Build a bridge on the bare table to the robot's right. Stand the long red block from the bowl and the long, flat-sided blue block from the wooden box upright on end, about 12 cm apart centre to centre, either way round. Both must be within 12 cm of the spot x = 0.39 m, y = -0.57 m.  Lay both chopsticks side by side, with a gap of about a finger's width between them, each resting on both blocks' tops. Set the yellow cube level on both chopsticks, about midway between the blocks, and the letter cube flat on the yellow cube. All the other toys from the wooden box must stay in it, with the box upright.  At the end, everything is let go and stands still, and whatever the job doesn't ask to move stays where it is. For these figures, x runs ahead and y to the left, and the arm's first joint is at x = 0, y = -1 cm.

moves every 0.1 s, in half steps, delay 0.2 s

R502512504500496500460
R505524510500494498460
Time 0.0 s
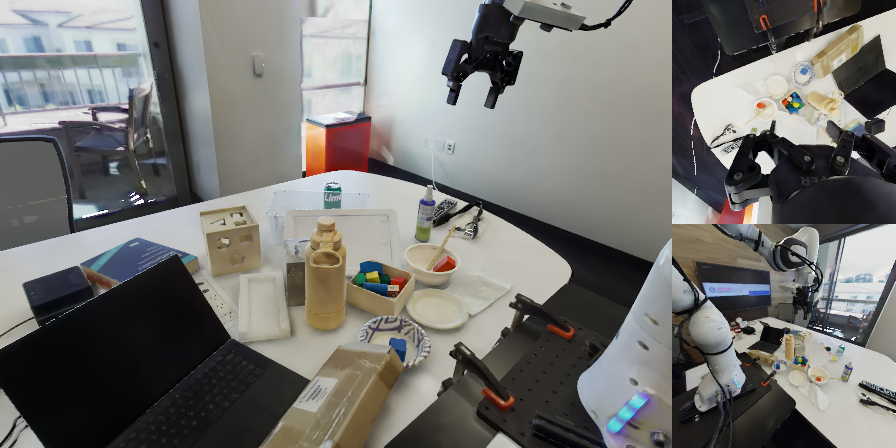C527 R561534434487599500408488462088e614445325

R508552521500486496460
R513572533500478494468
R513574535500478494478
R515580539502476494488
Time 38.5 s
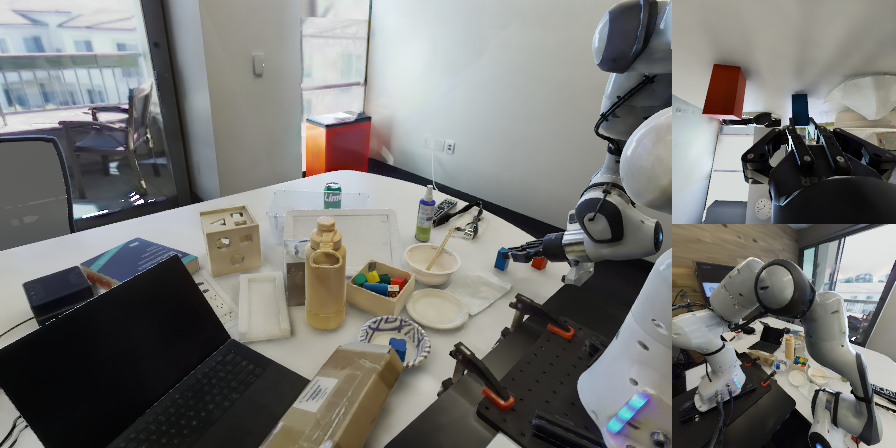C527 R626642485448555565423502437030e625497409

R500506502
R500504502
hold
hold
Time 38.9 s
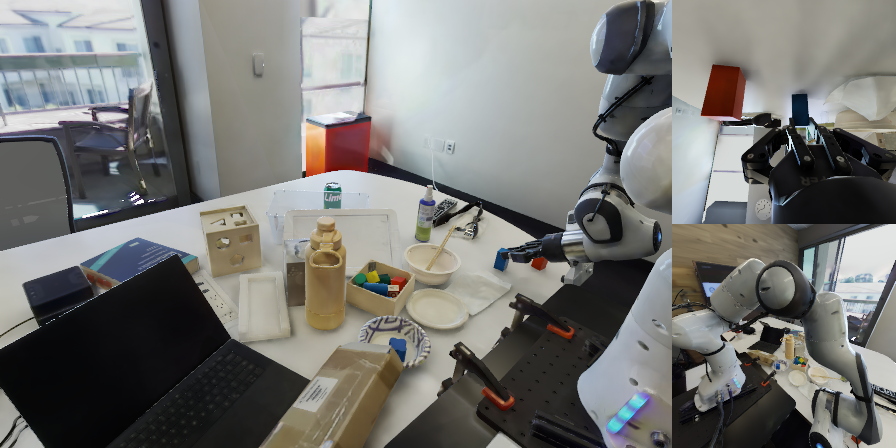C527 R626642485448556565422501437030e624498409

hold
hold
hold
hold
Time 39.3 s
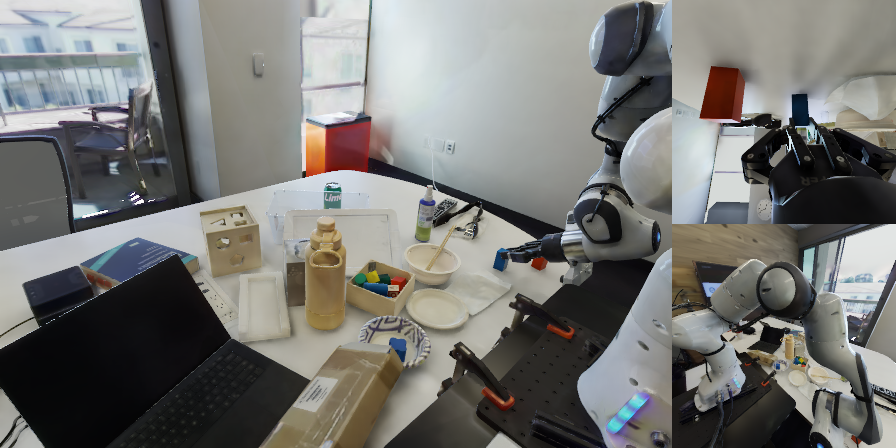C527 R625643485448556565422500437030e624498409

R500500498500500500540
R500500498500500500540
R500500498500500500540
R500500498500500500531
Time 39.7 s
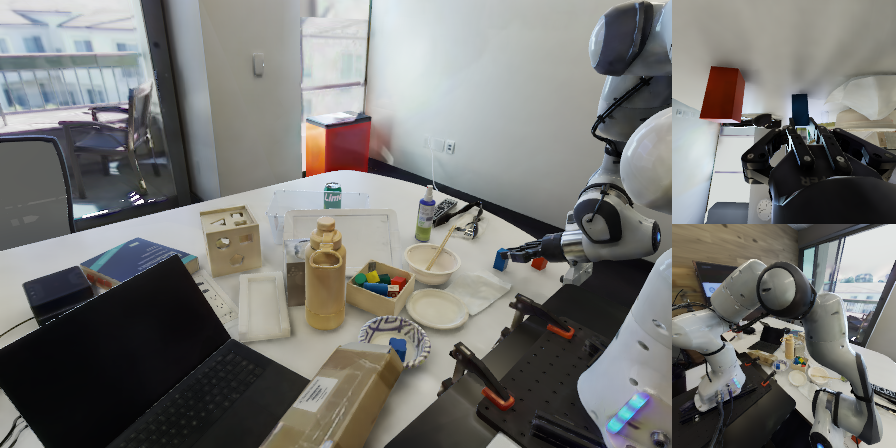C527 R625643485448556565422500437034e624498409

R500500498500500500522
R500500498500500500512
hold
hold
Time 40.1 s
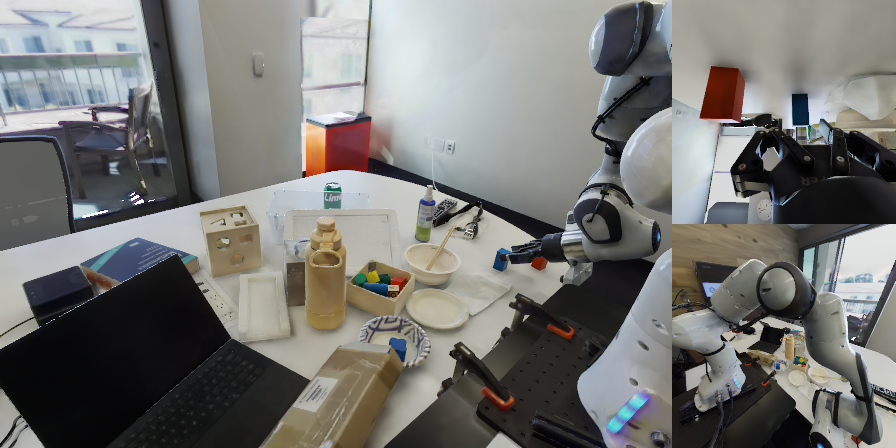C527 R625643485448556565422500437068e624498409

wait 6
R502494496
R504490494
R507480487
R511468483e480470496
R512440479494504500500e467442486
R512416477488508501500
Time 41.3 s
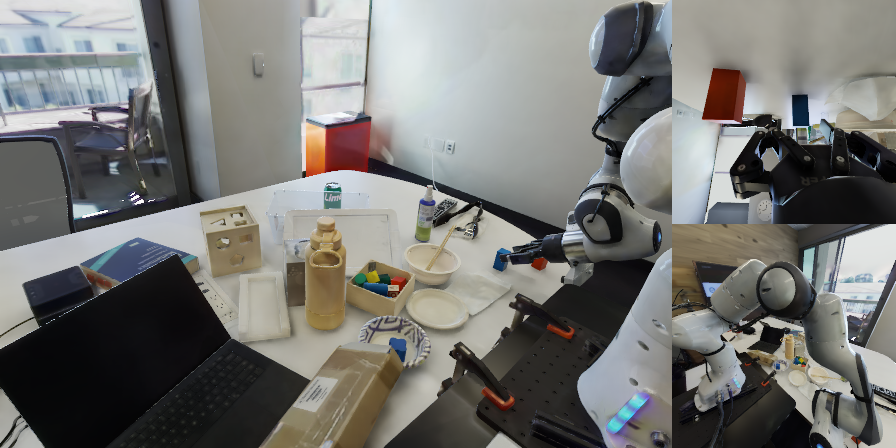C527 R626643485448556565422500437069e624498409

R503392482476516500500
R495378484470522498500
R487390485462526497460
R481406485458528497460
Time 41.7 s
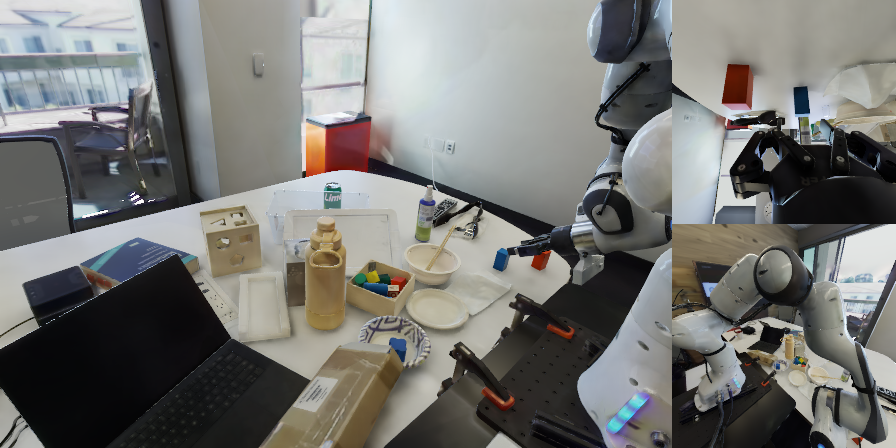C527 R630635484451559564419496442069e620491407

R475436486454528498460
R477460486454530498460
R479476490454530498468
R481484493456532497478
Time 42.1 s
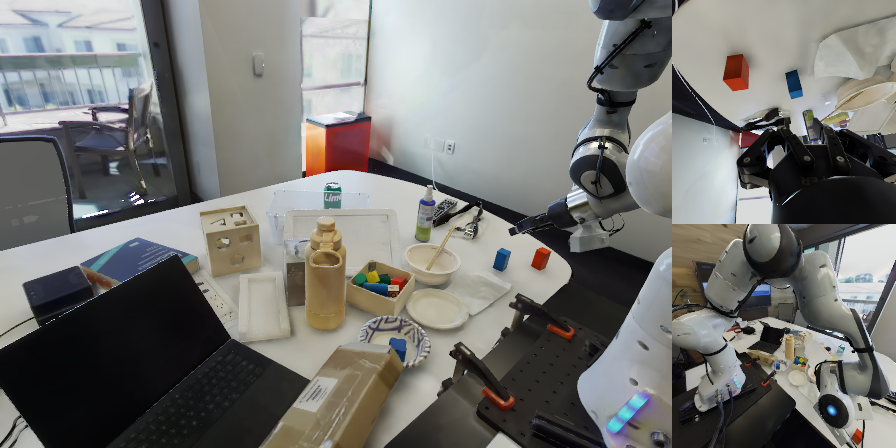C527 R627623484460572557411485456041e612478402

R484486497456532497488
R486484505458532495500
R487482511458532495500
R489482515459532493500
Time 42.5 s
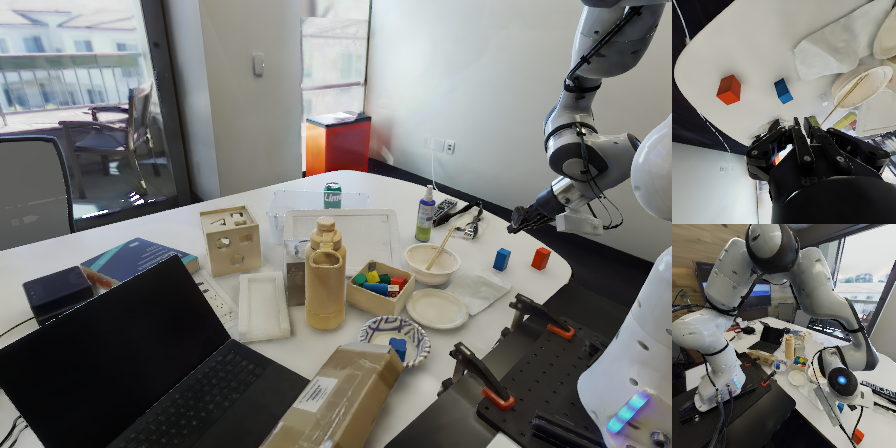C527 R623622483467584544406476474014e604475401

R489482517459534493500
R491482519459534493500
R491486519459534493500
R487492519460532495500
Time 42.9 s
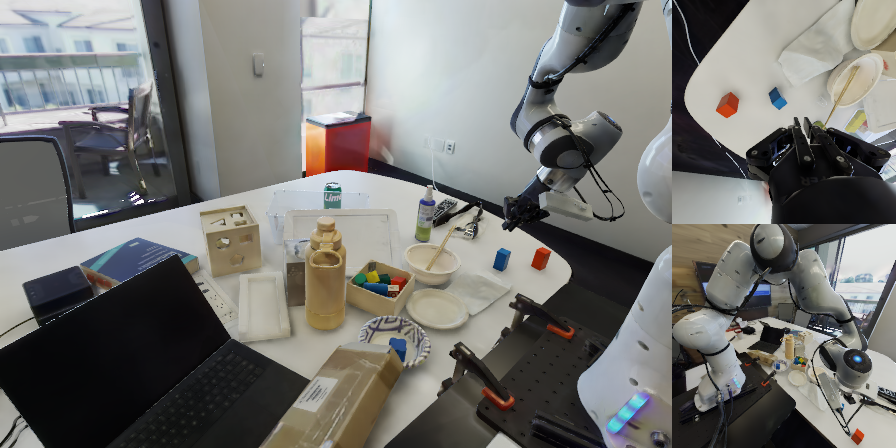C527 R621621483472591530404473492014e599475400

R480498524461534493500
R472502528465536491500
R455506538471538486500
R441508545477540482500
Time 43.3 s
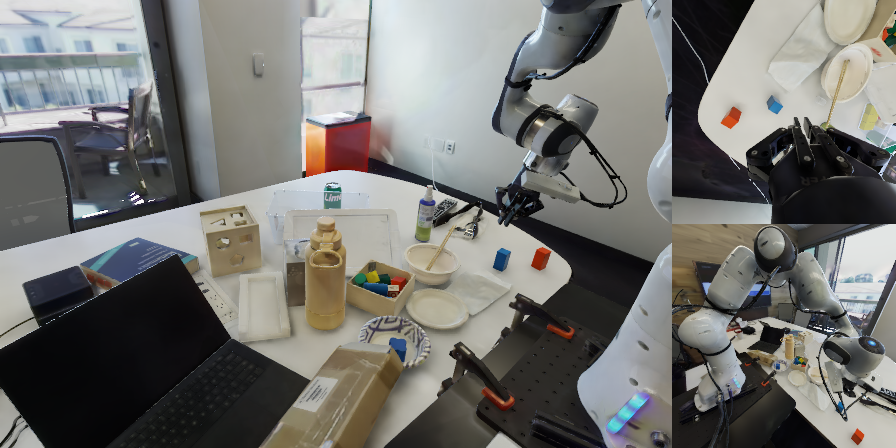C527 R617618485478597513404476517014e590476400

R430510551482542479500
R424510554486542477500
R445508544491532481500
R449518542491528481500
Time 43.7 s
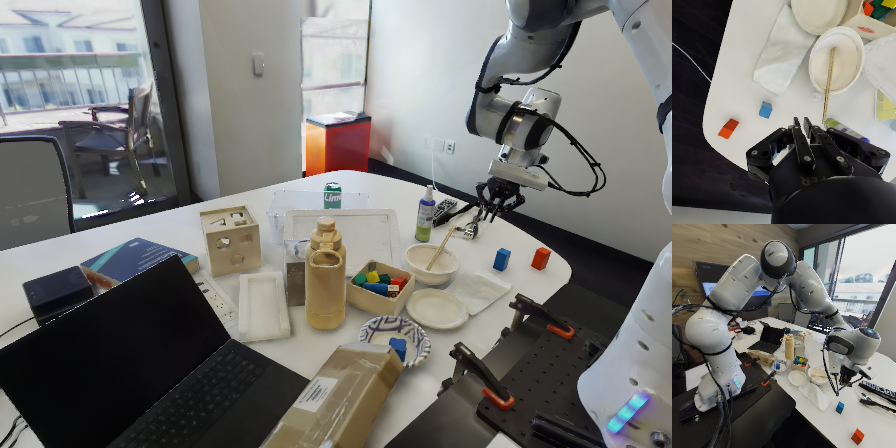C527 R607618490486599505409485540014e580481401

R455524538491526483500
R465524535493522485500
R468530530495516488500
R474532526495510490500
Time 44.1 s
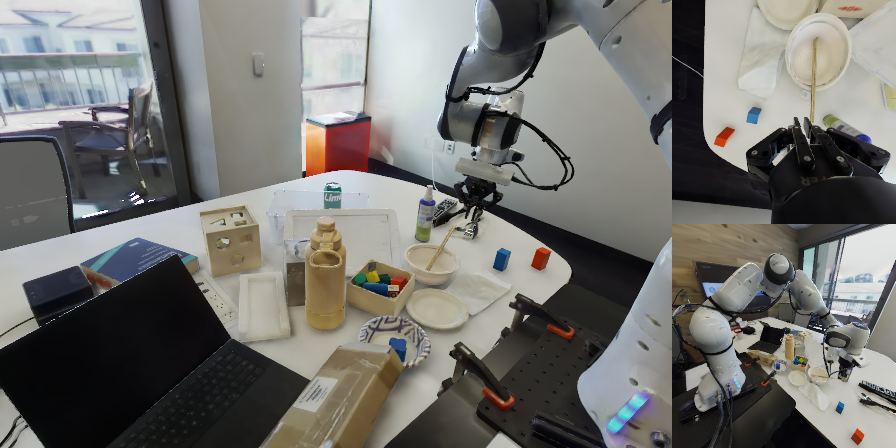C527 R597620495494600502416494554014e571486401

R480532522495506492500
R485528519496504494500
R487522517498504494500
R491516515
